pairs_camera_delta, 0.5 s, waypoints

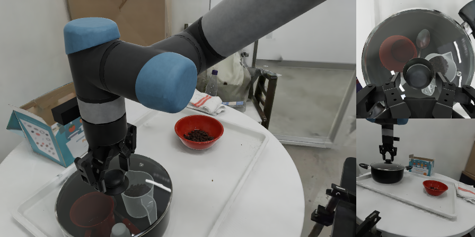R -134 116 522, -4 82 57, 52 -47 71, 60. Camera 544, 0 -84 -55

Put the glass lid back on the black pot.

position x=+1 y=-25 z=-17 rotation rx=+0.0 ry=-0.1 rz=+0.2 grip=+25
